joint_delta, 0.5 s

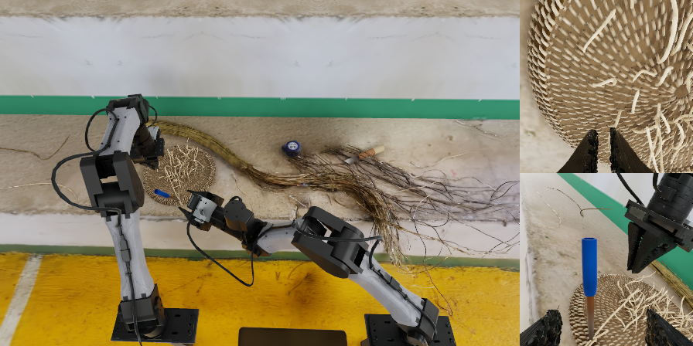R joints 62 145 89 56 -1 -22, 309 269 105, 45 89 -1, 83 -42 38, 52. L joints 10 136 124 -79 0 -1, 452 402 73, -1 -1 -100, 18 -98 1, 10. Camera -125 35 901, 56 3 -83, 3 -100 -2

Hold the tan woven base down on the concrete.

R504543566478494495497 L500501502496499499500
